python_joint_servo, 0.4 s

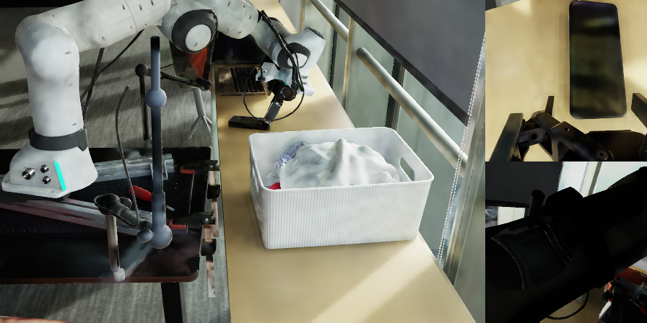R joints 31 72 15 -53 3 106 46, 492 493 15, -43 6 -90, 17 99 -2, 88. Camera 473 -1150 742, -3 88 -47, 100 3 0
arm.servo_j([0.533, 1.263, 0.264, -0.921, 0.057, 1.846, 0.804])
arm.gripper.move(0.088)

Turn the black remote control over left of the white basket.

arm.servo_j([0.536, 1.282, 0.266, -0.892, 0.055, 1.848, 0.792])
arm.gripper.move(0.077)
